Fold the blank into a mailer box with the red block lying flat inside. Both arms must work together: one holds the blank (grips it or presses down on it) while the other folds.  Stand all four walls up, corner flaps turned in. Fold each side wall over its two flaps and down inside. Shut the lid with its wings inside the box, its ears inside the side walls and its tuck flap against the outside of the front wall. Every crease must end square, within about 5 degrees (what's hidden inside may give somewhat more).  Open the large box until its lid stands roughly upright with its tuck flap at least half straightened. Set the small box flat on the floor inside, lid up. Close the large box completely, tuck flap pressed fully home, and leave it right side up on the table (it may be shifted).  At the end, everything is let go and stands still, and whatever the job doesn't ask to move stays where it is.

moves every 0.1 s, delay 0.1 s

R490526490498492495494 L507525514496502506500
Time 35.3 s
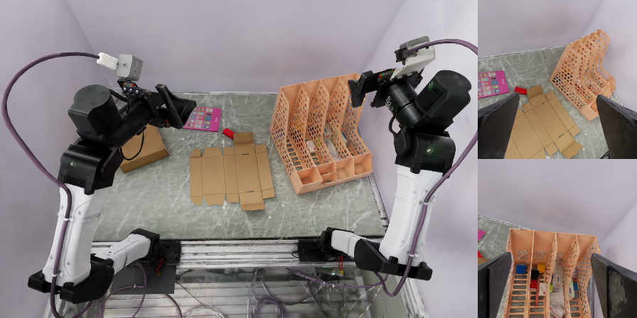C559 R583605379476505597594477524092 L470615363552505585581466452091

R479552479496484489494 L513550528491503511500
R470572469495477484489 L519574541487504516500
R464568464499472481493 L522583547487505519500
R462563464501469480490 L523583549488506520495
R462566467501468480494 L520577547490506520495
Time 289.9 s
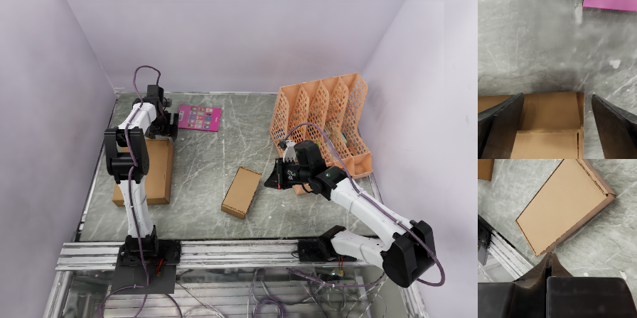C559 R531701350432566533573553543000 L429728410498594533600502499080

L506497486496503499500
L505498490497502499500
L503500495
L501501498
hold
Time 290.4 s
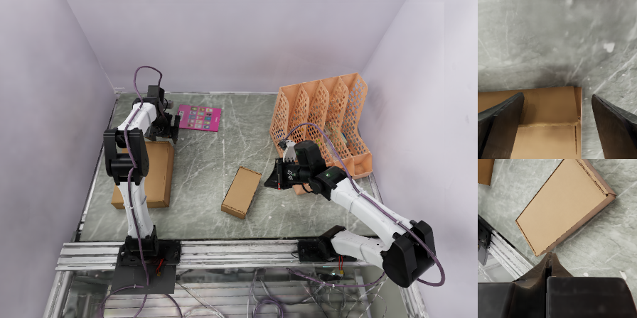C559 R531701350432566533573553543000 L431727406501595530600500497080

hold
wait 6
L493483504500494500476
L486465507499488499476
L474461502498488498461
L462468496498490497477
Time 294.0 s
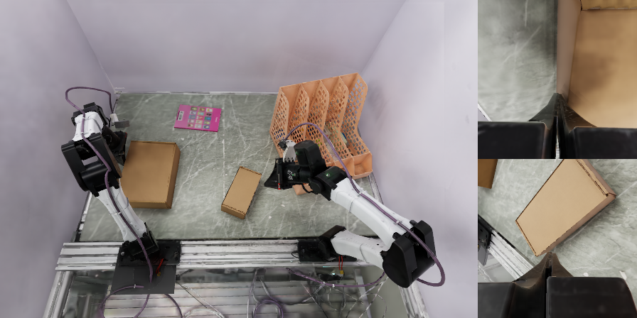C559 R531701350432566533573553543000 L398726378517598510599483501000

L516499506
L513498506502501499500
L511497507
L512498507502500499500
L514498507502501499500
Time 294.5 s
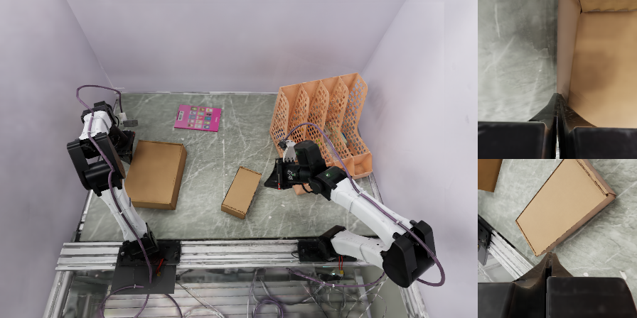C559 R531701350432566533573553543000 L403726379517598510599483496000

L514498506
L513497506502501499500
L512497506
L509497506
L507498505
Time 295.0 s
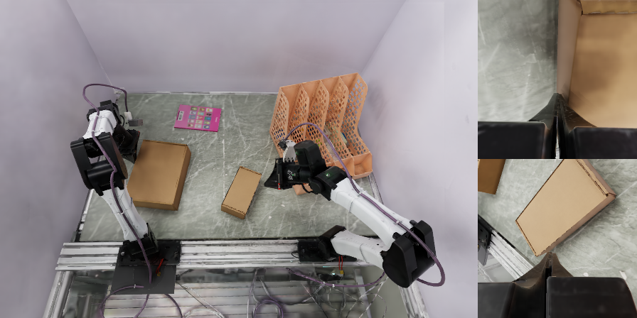C559 R531701350432566533573553543000 L407726380517598510598483494000

L504498504
L503498504
L503497504
L503498504
L503498504
L503498503
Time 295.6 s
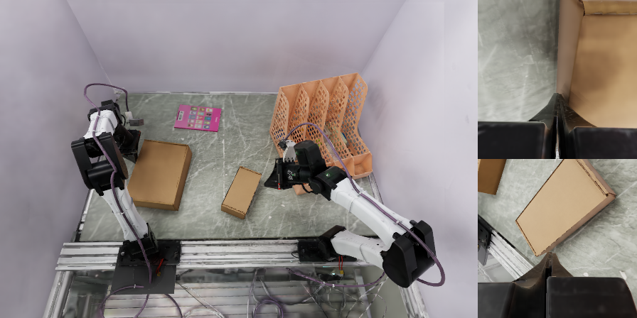C559 R531701350432566533573553543000 L408726380517598510598483494000

L502498502
L501499501
hold
hold
hold
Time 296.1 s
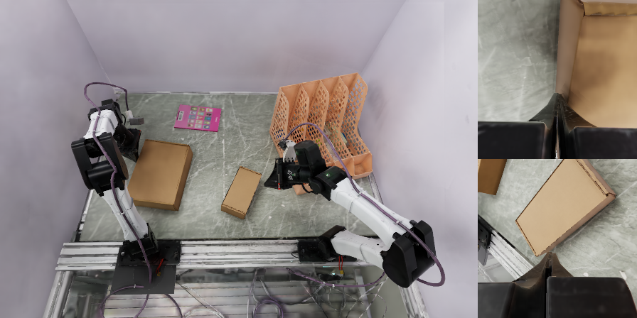C559 R531701350432566533573553543000 L408726381518598511598483494000

R486502506497503502500 L508501500500503500500
R472504511494506505500 L516501500500506500500
R463504516492508507500 L521500499500507500500
R456498521494510509500 L524500499499508500500
R453489527496512512500 L523500498499508500500
R452483530498513513500 L520501498500508501500
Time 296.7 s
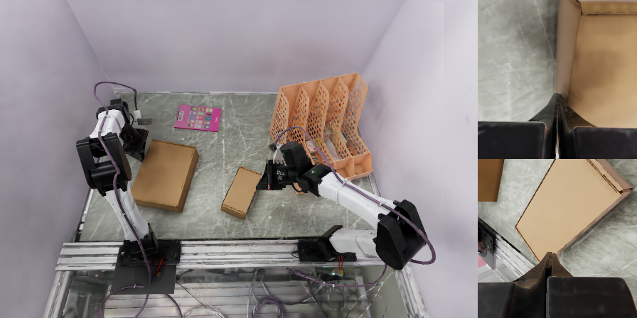C559 R523709350434570527575559531000 L415726382519598510598482487000

R449481533498513513500 L521501497499508501500
R448482532497514513500 L522501497500508501500
R449482531498513513500 L520500499500508501500
R448484530497513513500 L512501498499505501500
R450484529497513513500 L504501499
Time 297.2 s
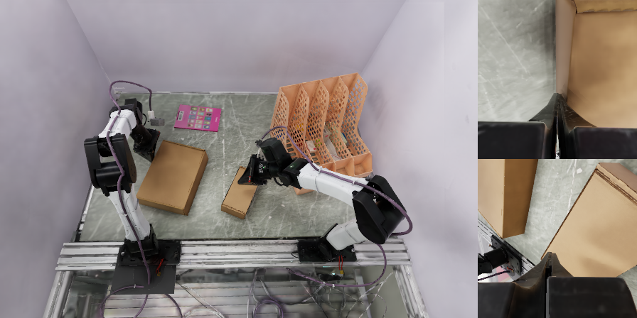C559 R509711356432568527573567516000 L424726381520598509596483478000

R451483529497512513500 L498501498
R462481523499510511500 L497501498
R467481521500509511500 L497501498
R470481519501508510500 L497501498
R470482518501507509500 L497501498
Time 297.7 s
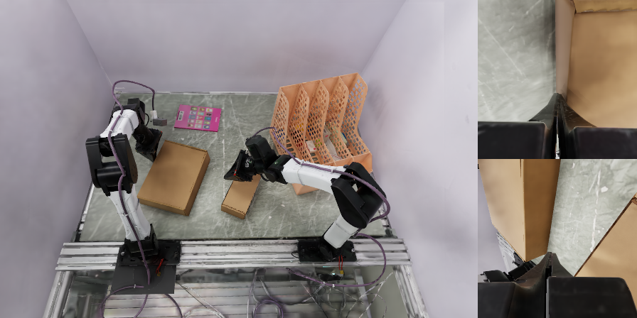C559 R495712362430565529568573500000 L425726382520598508596483476000

R472483517501506508500 L497501499
R475482515502505508500 L498501499
R477482514503504507500 L498501499
R478483513503504507500
R479483513503504506500 L498501500
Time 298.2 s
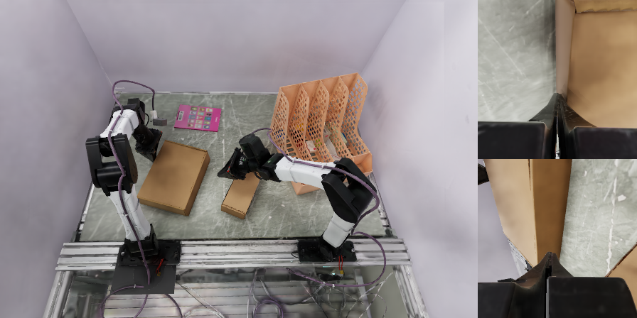C559 R490713365429564530565576493000 L425726382520598508596483476000

R479484513503504506500
R481483512503503506500
R483483511504502505500
R486483510504502505500
R487482509505501505500
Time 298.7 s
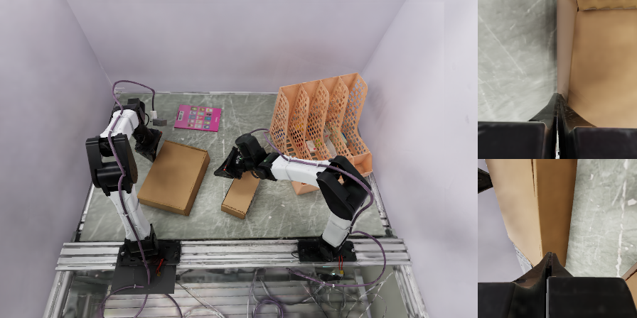C559 R487713366429564530564576489000 L425726381519598508596483476000

R488483508505501504500
R488484508505501504500
R490485507505501504500
R493491505503501503500
R498497503
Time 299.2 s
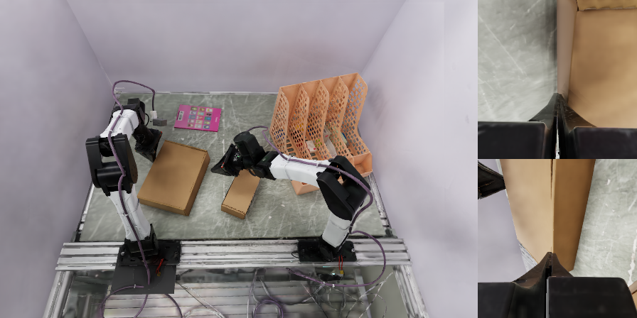C559 R484710367427560533561579491000 L425726381519598508596483476000

hold
hold
hold
hold
hold
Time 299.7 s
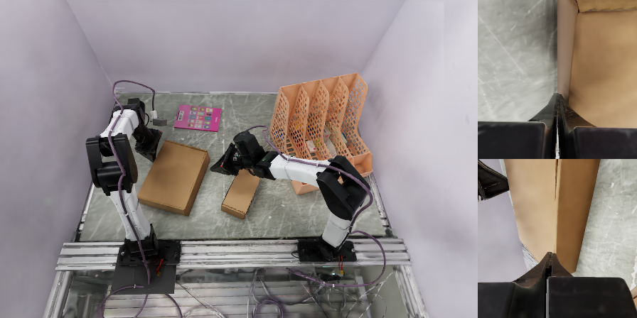C559 R484709368427559534560579492000 L425726382519598508596483476000

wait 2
R493510502498502502500
R488519504496504503500
R488520504496504503500
R489519503497503504500
R490512504499503505500
R490510504500502505500
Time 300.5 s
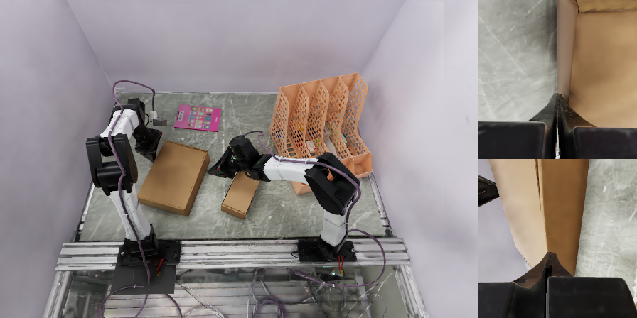C559 R480716369427559533559580486000 L425726382519598508596483476000

R494511501500502503500
R496511500
R498509499500501502500
R499511499
R500514498500500501500
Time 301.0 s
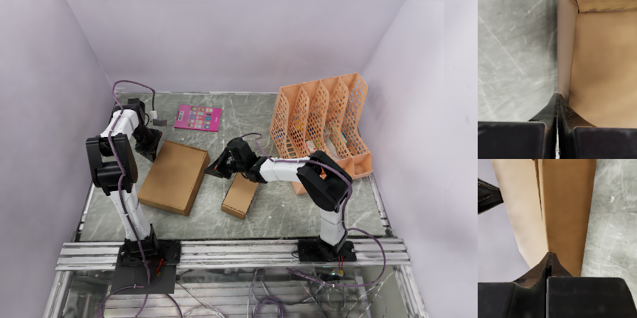C559 R477719371425556535555582485000 L425726382519598508596483476000

R501515497
R501515496500500501500
R503513495
R504512494
R506511494
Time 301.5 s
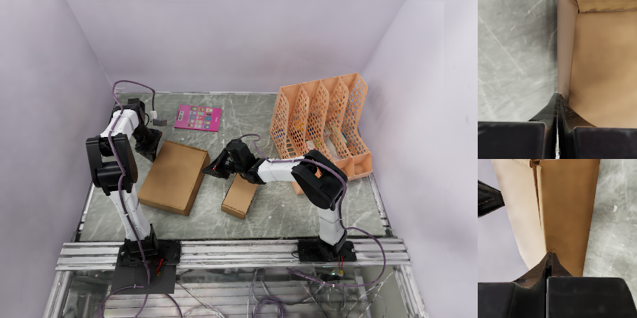C559 R475720372423553536552584487000 L425726382519598508596483476000

R506511493
R507512493498500497500
R507513492498500497500
R506511493498500497500
R504507496
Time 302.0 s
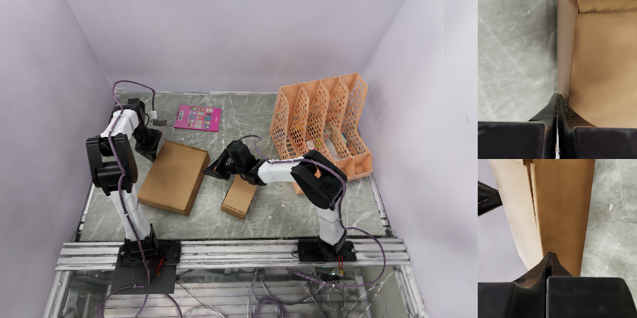C559 R476722371424554536553584486000 L425726382519598508596483476000

R502502499
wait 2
R498500501500500501500
R495500502
R494500502501500502500
R491500503
R488497504502500504500
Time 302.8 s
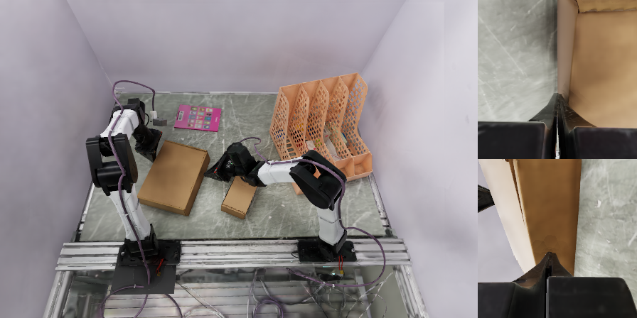C559 R477724370424555535554583485000 L425726382519598508596483476000

R488494505502500504500
R489491506502500504500
R490489506503500504500
R490488507503500504500
R491488507503500504500
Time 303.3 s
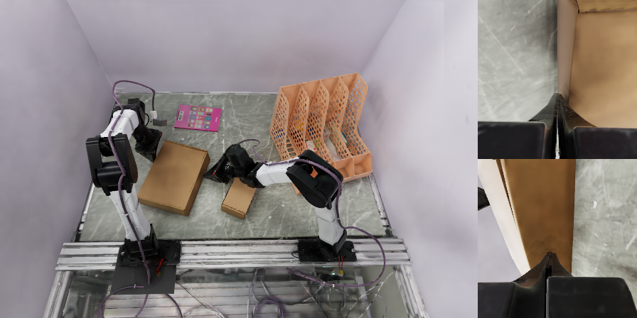C559 R476726369424555535553583485000 L425726382519598508596483476000

R491489506502500503500
R492489505502500503500
R494491504
R497496502
hold
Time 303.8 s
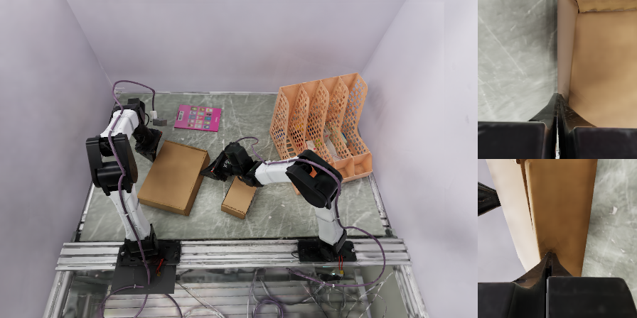C559 R473723371423552536551585487000 L425726382519598508596483476000

hold
hold
R499500500
R497500501
R497500501
R498501500
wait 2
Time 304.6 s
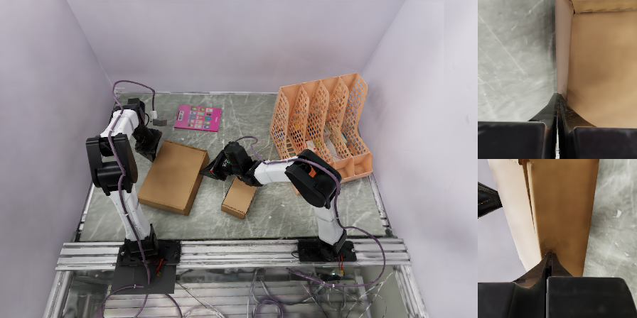C559 R473723371422552536550585487000 L425726382519598508596484476000

R498501499
R496501500
R497494500
R497488499
R499482499499500499500
R499476498 L502500499
R499470498500500499500 L502500499
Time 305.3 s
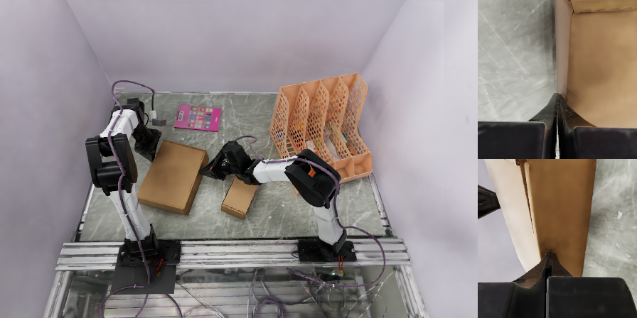C559 R472723372424554535552584485000 L424726382518598508596484476000

R498464498 L502500499
R497459499501499500500 L502500499
R497456499501499500500 L502500499
R496456500501499500500 L502500499
R495454500501499501500 L502500499
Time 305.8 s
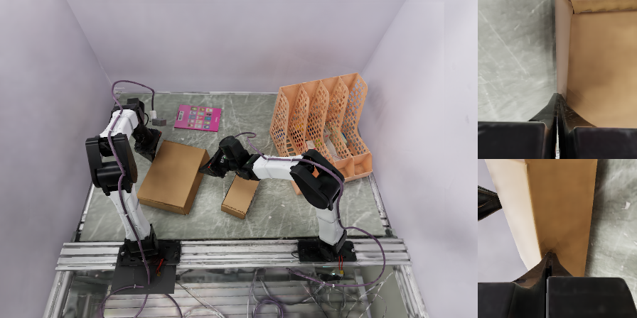C559 R472719372427559534557580482000 L424726382518598508596484476000

R495460500502499502500
R495466500503499503500
R496471499504499504500 L502500499
R496474499504499504500 L502500499
R496474499504499505500 L502500499
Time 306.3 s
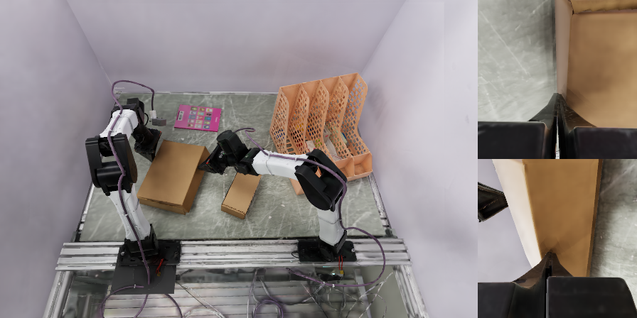C559 R472715372429562533559578480000 L424726382518598508596484476000

R496474499504499505500 L502500499
R496476499504498505500 L502500499
R497482499503499504500 L502500499
R498492500
hold
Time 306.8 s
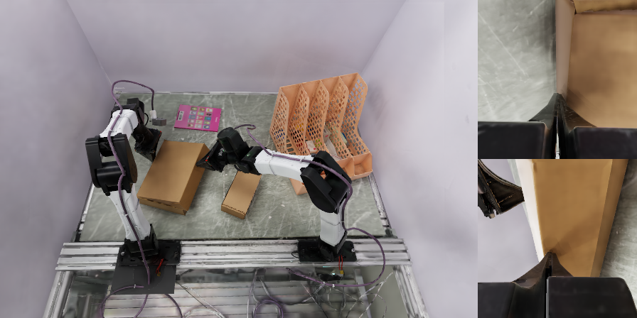C559 R470707372426558535556581484000 L425726382519598508596483476000

R501506501
R501506500
R501506501
R502506501
R502506501
R502506501
R501506501
R501506501
R501505500
R502505500
R502506500
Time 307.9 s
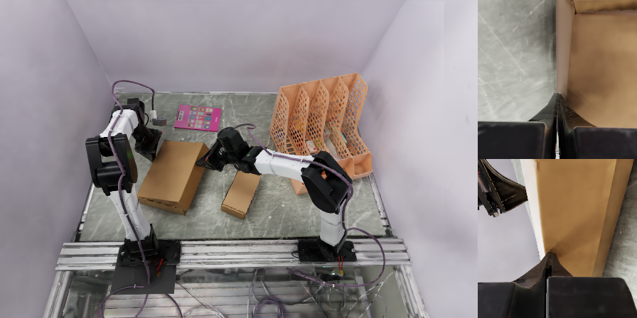C559 R470707372426557535555582484000 L425726382519598508596483476000

R502506500
R502507500
R502507499
R502506499
R503506499499500498521
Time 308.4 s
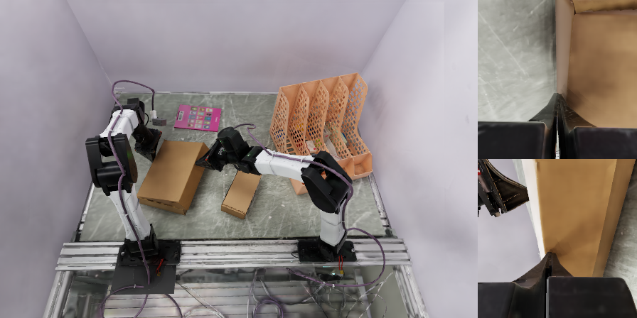C559 R470706372425556535555582484000 L424726382519598508596484476000

R504505498499500497521
R505504498499500497539
R504502498499500498522 L502500499
R505500497499500498535 L502500499
R505499497499500498522 L504499498500500497500
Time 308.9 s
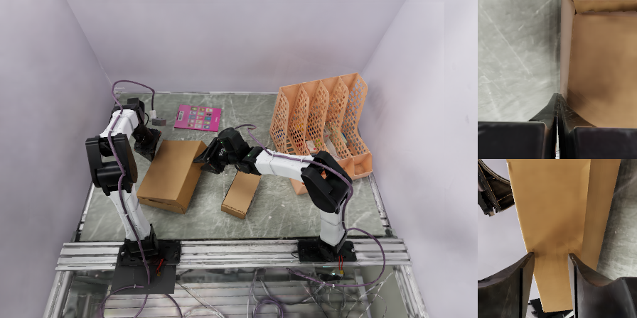C559 R471708372426558534556581484043 L423726382516598508596486476000

R500494499503500506515 L504499498500500497500
R494487502507501513500 L506499498500500496500
R489482503510501520500 L506499498500500496500
R482471506513501525500 L505500498500500496500
R475460508515500529500 L505499498500500496500
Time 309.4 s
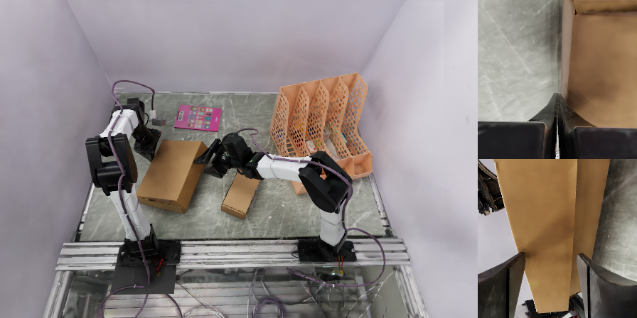C559 R472711371424554535553584486061 L423726382516598508596487476000

R471456510515500531500 L505500498500500497500
R468457509515500530495 L504500498500500497500
R469462507513500528495 L504499498500500497500
R478475503508501519500 L503499498
R485486501504501511500 L502499499
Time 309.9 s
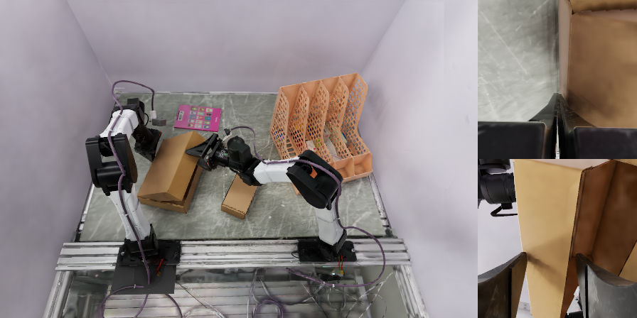C559 R464698375410514542517598505057 L424726382518598508596484476000

R490492499500501504500
R492496499 L498499500
R493498499 L497499500
R493498499 L496499500
R494499499 L496499500
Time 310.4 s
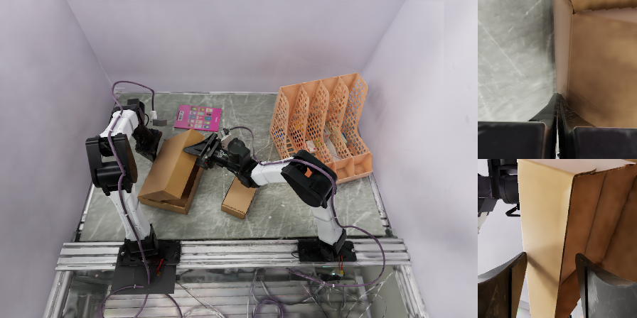C559 R462695375410506543510599508057 L425726381521597508595482477000

R496502499 L496499501
R498505499 L496499501
R500506499 L496499501
R500506499 L496499501
R501506499 L496499501
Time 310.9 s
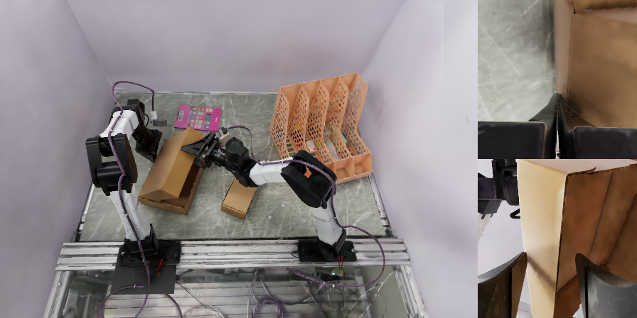C559 R460694375410505543509599507057 L426726381521597508595481477000

R501506499 L496499502
R501506499 L496499502
R501506499 L497499502
R501505499 L497499502
R501505499 L498499502
R501504499 L498499502
R500504499 L499499502
R500503499
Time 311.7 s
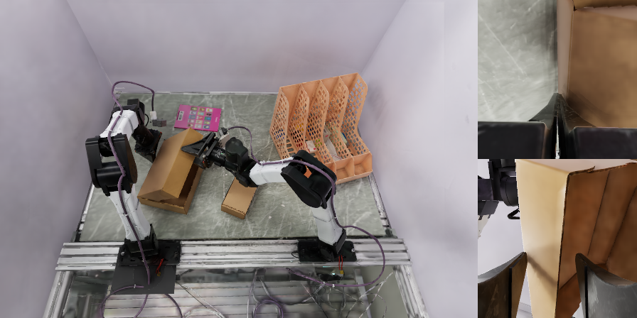C559 R460695375410506543510599506057 L425726381519598508596483477000

R500503499 L500499502
R500503499
R500503499
R500503499
R500503499
R503497498500499498481
R506491497500499498481
R509485496500500498467 L501499501
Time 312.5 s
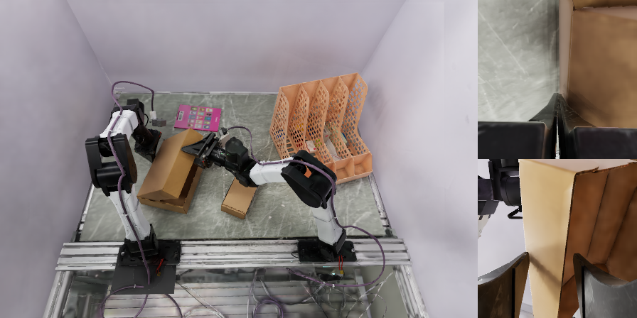C559 R460694375410507543510599506046 L424726381518598508596484477000

R511482496500500497478 L503499501
R512480495500500497465 L504499501
R513483495500500496478 L504499501
R511488496501500498488 L504500501
R509492498 L503500501
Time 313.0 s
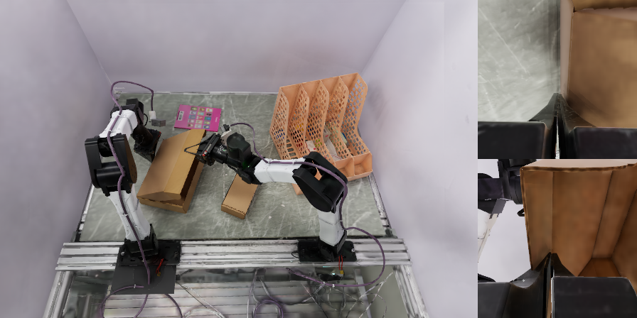C559 R463689374410512543514599502002 L424726381519598508596483476000

R507491499504500501500 L502501501
R506490499504499502500 L502501501
R509492498501499495499 L501501501
R513494497498499489499
R515496496495499484499
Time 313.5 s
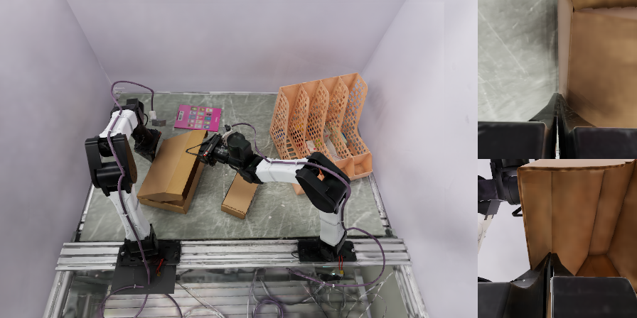C559 R464691374411518543519598499002 L424726381519598508596483476000

R513494497495499485499
R508488498497498489499 L498501500
R506484499498498492499
R505482499498499495499 L498501500
R504479500498499496499 L498501500
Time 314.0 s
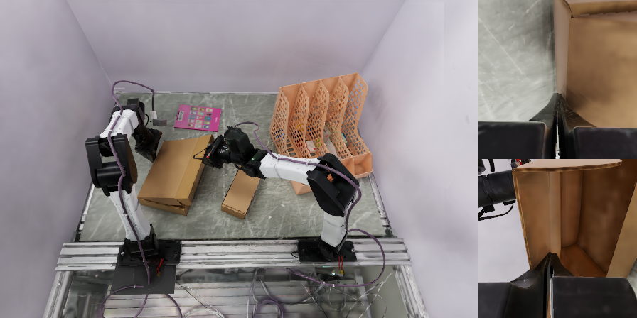C559 R470698372419543539543590491002 L425726381520598508596482476000

R503477501497500497499 L498501500
R500471503 L497501499
R498468505502500505499 L497501500
R496467506503501507499 L497501499
R495466507504501509499 L497501499
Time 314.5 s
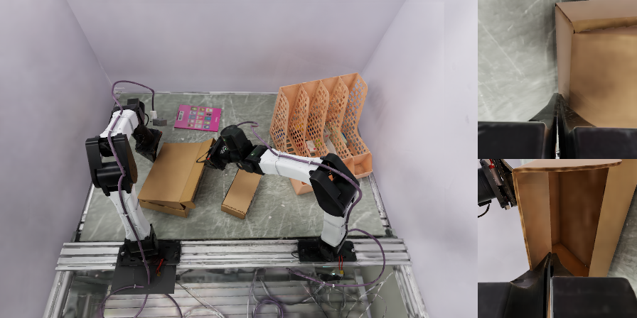C559 R472701370424555535554583486002 L426726381521598508595482476000

R494463508505501510499 L497501499
R493461509505501511499 L497501500
R493462509505501511499 L497501500
R493465508505501510499 L497501500
R494474506504501508499 L498501500
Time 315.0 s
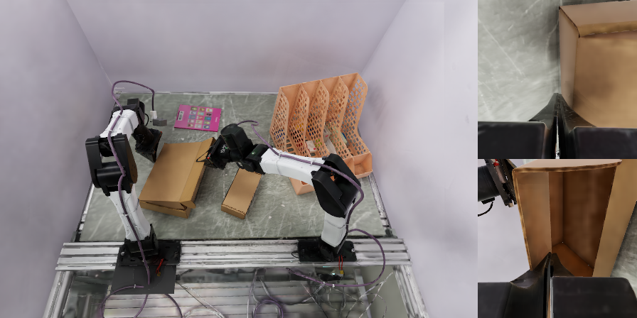C559 R472698370423553535552584487002 L425726381520598508596482476000

R496486505503501505499 L498500500
R498497504
R500502503
R500504503
R501505502
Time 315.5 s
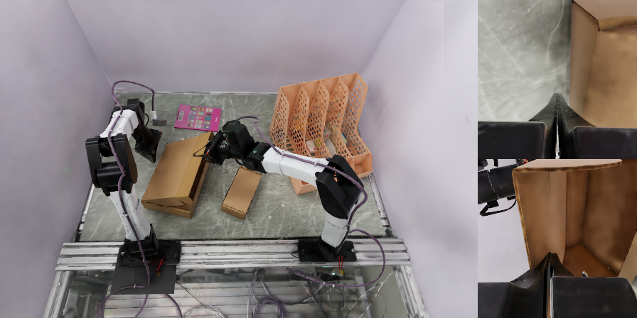C559 R470691371420547537546588490002 L425726381519598508596483476000

R501506501
R501506501
R501506501
R501506500
R500506500
R500506500
R500505500
R500505500
R500505500
R500505499
R500505499
R500505500
R500505500499500499531 L499498484495497485500
R500504500499500499531 L498496468491495471500
R501503499499500499540 L501495457488495457500
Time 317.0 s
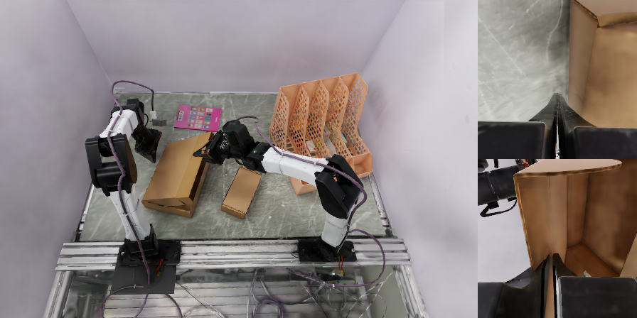C559 R470692371420547537546588489018 L425725380524597508595479477000

R501500499499500500534 L507496450486497449500
R501474494504497508528 L517500461489501458500
R501450489508495516513 L524500474492503470500
R489433486514496527500 L523496487497504482500
R479422483518498535500 L519495492498503488500
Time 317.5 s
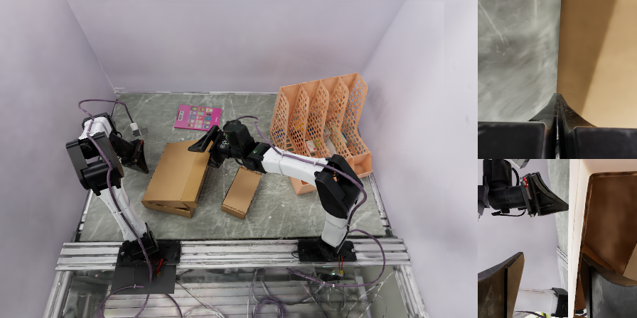C559 R470689371417542537543590492064 L422725369559581502580442487000

R463424483520502538500 L515498492498502491500
R452430480519504536500 L513499493497501493500
R445440481517506532500 L511500493497501494500
R444451487514508527500 L507501495497500496500
R447454495511510522500 L504502497498500498500
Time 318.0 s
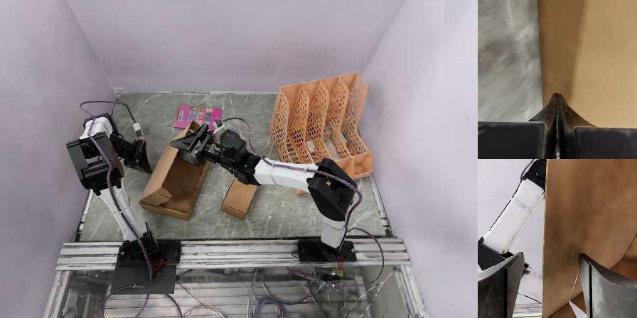C559 R454671364409504541509599509064 L426724368565576501575436485000

R451456497509510519500 L501503498
R454462497507509515500 L500502499
R454470497506508512500
R470481498504506508500
R485490499503505504500
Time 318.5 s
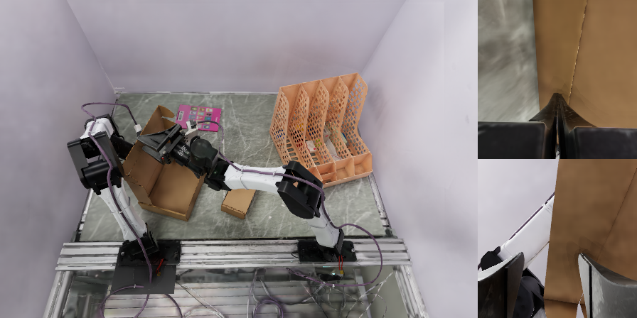C559 R433661362414483548491598517064 L426724367566575500574434486000

R498493498502503501500
R501491499503503501500
R500491498503501501500
R500491497503501501500
R500491496
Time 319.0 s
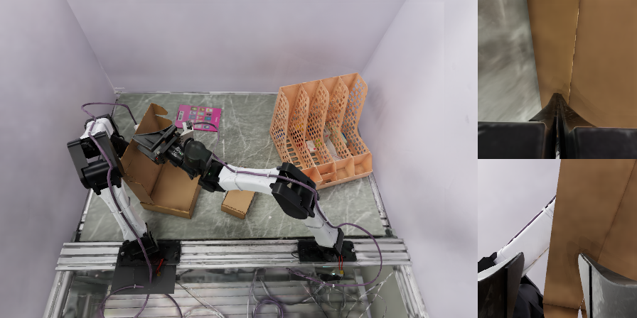C559 R431661362416482551490598518064 L426724367566575500574434486000

R500492496
R500493496
R500494497
R500494499
R501495499
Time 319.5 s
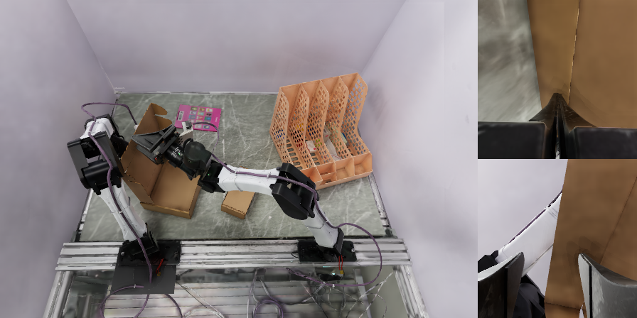C559 R431660361416481551490597520064 L426724367566575500574434486000

R501497499
R501498499
hold
R523502496502499494500 L482487504507497513500
R546505493505499488500 L465473508514495525500
R567507491508499482500 L460448508529492526500
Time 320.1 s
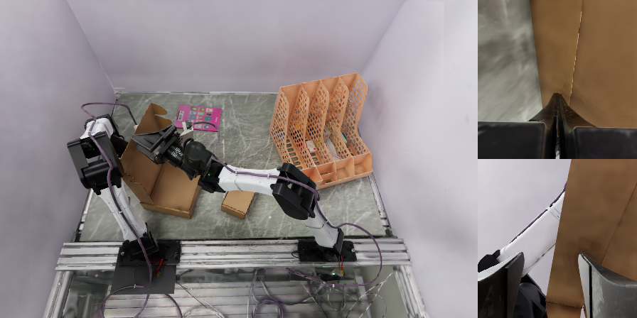C559 R433660360416482551492598521064 L425724367564577500576437486000

R575501491510498481500 L461425507542490522500
R575506498512496479496 L465413503550490515500
R570524500513494475500 L470412504553491511500
R565545504515490469485 L479414505554495508500
R562558508516486465488 L486414506555497507500
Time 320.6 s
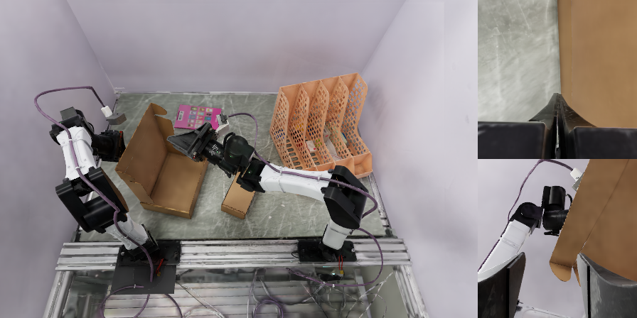C559 R462654359413489548508593536059 L412696366539579547592469476000

R562562509517483463480 L495410500549500505500
R563561507518481463487 L503405495543502505500
R563561503518479463480 L512402488536504504500
R564561500518477463488 L517399482533505504500
R565562500517477463480 L537416474526510505500
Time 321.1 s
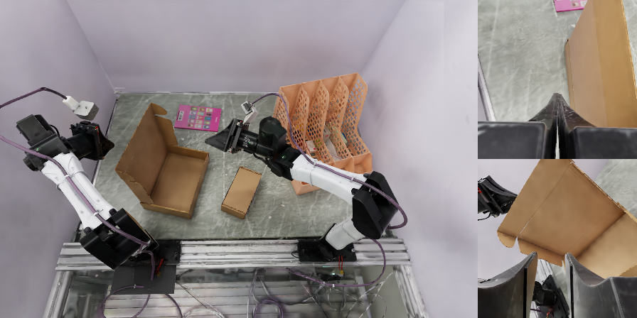C559 R483664368408508539531575558033 L409669364530552580595488472000

R567563499516477463487 L555436467519516507500
R564560498516477464484 L577464464510523509500
R561554499516477466492 L588480462505528512500
R550551500514476472490 L591496461502530514500
R542554501511476475500 L583504461501527518500
